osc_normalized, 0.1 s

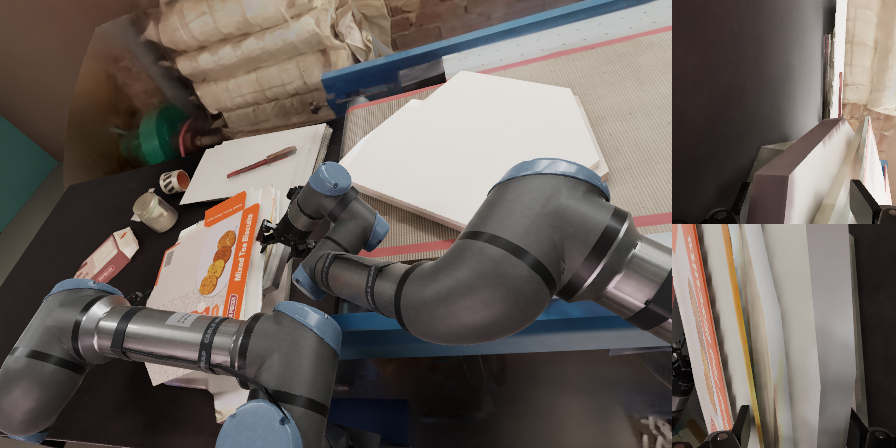R 426 580 181, -19 73 -66, 5 -66 -75, 65. L 319 1062 59, 93 -20 -31, 32 -1 95, 69. Camera -7 5 899, 53 44 -73, 26 -90 -35

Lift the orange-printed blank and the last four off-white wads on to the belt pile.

[-0.003, -0.008, 0.011, 0.009, 0.022, -0.002, 0.41, -0.015, -0.002, 0.028, -0.027, -0.047, 0.011, -0.26]
